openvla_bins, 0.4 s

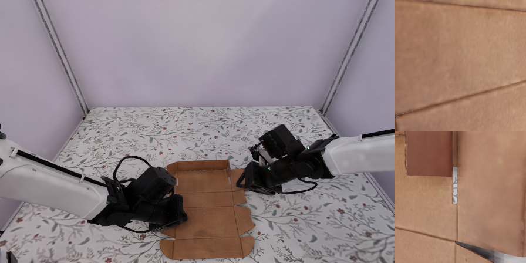R 144 161 619, -48 46 75, 87 34 35, 44. L -37 242 588, 57 43 70, 80 -46 -38, 0. Camera 578, -2 -77 -64

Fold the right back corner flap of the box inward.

128 134 131 126 129 127 119 128 128 128 128 128 128 0
